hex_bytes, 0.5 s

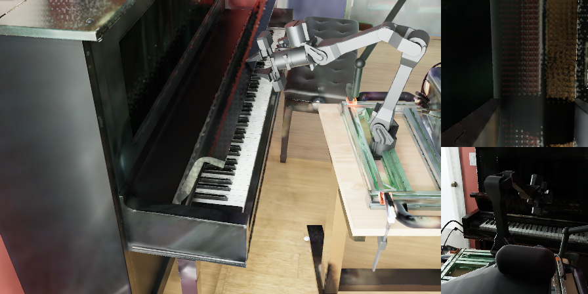R 96 708 1381, -86 37 35, 36 93 -9, 36. Camera 918, 0 60 80, 100 0 0

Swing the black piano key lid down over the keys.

7FA7AD8547E981A7E1A86
